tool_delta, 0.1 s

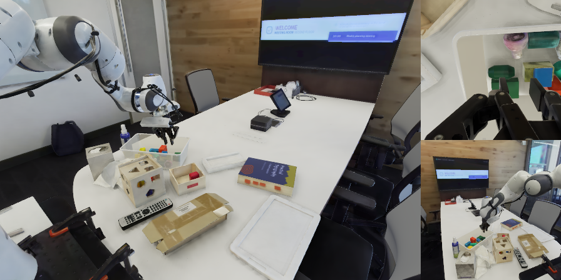R -219 501 975, 9 99 11, -97 6 25, 31. Camera 643, -1 45 89, 100 2 0

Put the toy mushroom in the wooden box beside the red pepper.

R492500499500497495499
